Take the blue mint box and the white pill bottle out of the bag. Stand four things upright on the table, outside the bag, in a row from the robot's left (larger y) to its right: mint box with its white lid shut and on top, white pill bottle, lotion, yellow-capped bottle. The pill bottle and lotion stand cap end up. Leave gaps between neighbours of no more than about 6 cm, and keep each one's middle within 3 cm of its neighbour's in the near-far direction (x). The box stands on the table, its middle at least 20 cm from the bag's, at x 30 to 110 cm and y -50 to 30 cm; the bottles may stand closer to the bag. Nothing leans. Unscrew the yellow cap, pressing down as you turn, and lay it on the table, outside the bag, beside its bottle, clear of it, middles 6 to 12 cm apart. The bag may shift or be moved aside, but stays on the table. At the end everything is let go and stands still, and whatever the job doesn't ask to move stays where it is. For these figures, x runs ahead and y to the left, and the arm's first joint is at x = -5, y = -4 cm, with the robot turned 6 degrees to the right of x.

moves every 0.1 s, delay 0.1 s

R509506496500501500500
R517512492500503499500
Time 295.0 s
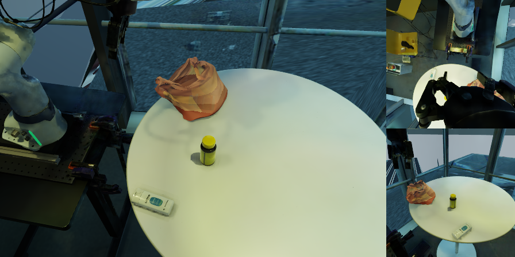C551 R448631424475596484504518598088e346558435

R535524484499513496500
R548533476499523493500
R559541469498535490500
R565545467498544489500
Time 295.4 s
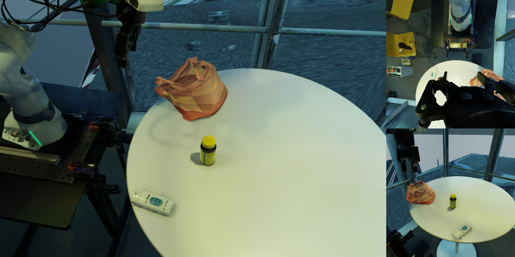C551 R456637421479597486518518597088e352556434

R568545467499550488500
R570543470500553488500
R572541471501554488500
R572541471502555488500
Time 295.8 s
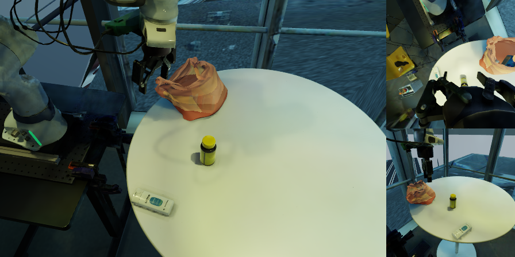C551 R474652410487599492563515577088e368555431

R573541471502554489500
R573542470503554490500
R569540472503544492500
R566537473503534494500
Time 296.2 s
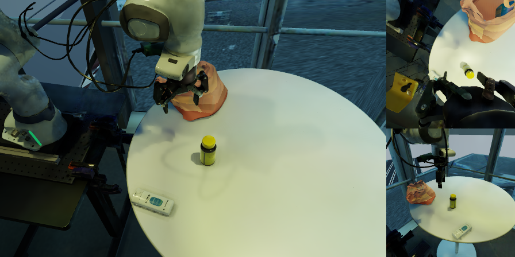C551 R493665401496600497594505534088e385557425

R555530478502521497500
R547523482502512498500
R533512489502507499500
R522504493501504499500
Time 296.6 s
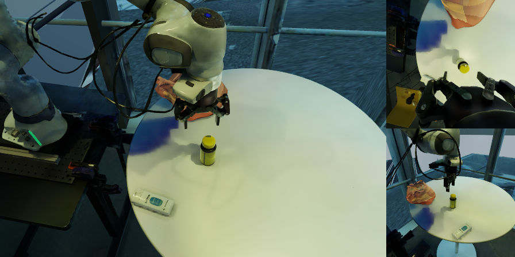C551 R507675395499600499599501514088e399563419

R514498495501503499500
R509495497
R506495497
R505496498
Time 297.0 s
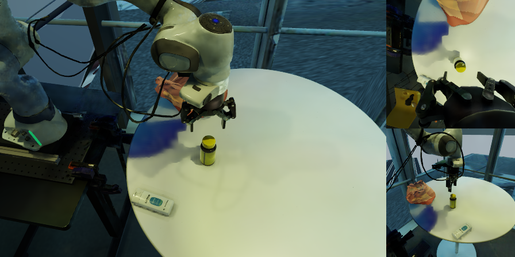C551 R510676394500600500599500513088e402564418

R503498498
R502499499
hold
hold
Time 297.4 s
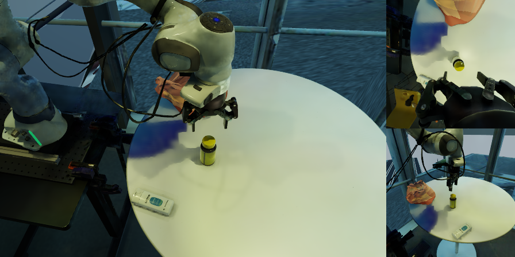C551 R512676394501600500599499511088e402565417

R498500501
R498500501
R498499501
hold
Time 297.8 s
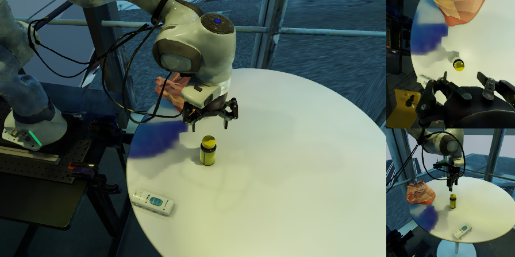C551 R511676394500600500599500511088e403565417

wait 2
R501511500
R502522500
R502523500
R503527499
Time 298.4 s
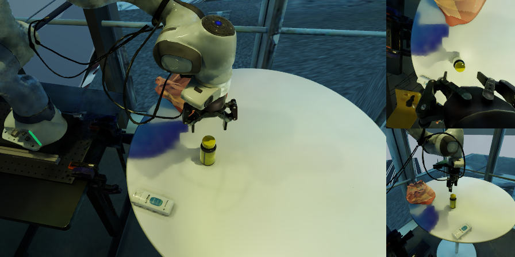C551 R511678394499600501599501511088e404565417

R504526499
R504524498
R503521498
R502518498498500497500
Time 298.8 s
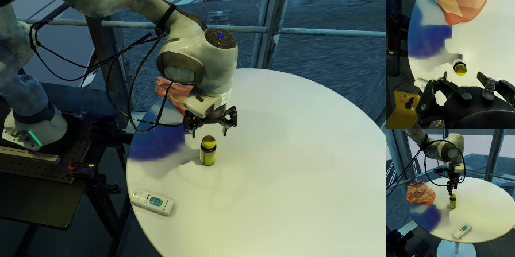C551 R512685394498600502599502511088e407567416

R501513498498500497500
R500512498498500498500
R499511497498500498500
R500512497498500498500
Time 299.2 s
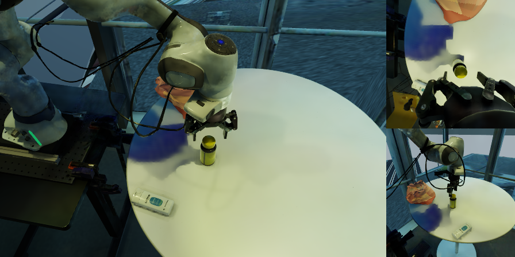C551 R512688394498600502599502510088e409569415

R500514497498500497500
R500512497498500497500
R499509497498500498500
R499506497498499498500
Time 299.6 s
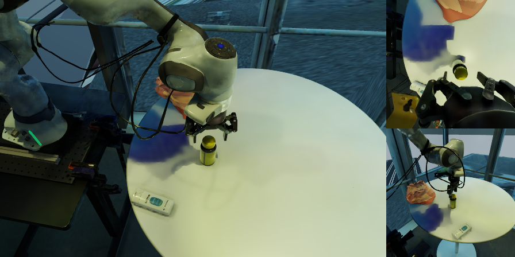C551 R512690394498600502599502510088e410569415

R499504497498499498500
R499503497497499498500
R499503497497499498460
R498503497498499498460
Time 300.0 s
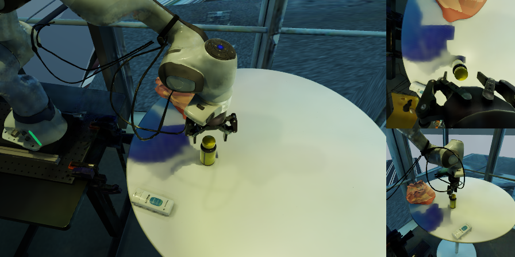C551 R512691394499600502599501510086e410569415

R498502498498500499460
R498500499498500499460
R498498500499500500460
R498497501499500500460
